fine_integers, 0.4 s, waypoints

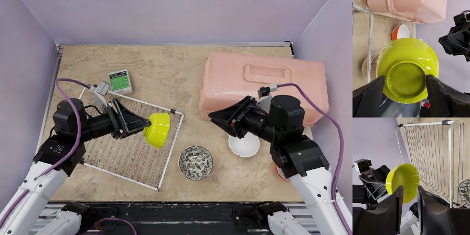R 291 -123 270, 60 63 -49, -31 -38 -87, 19. L 275 90 252, 45 -82 -36, -5 -42 90, 59. Camera 79 -16 847, 34 1 -94, 0 -100 -1
29077,-12322,27031,-19831,7496,-4848,1911,27528,9017,25188,19538,2477,5061,5927

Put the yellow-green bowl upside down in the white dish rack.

25687,-20146,22306,-22492,9394,-5348,1910,24447,10376,24280,22899,1385,6225,4086
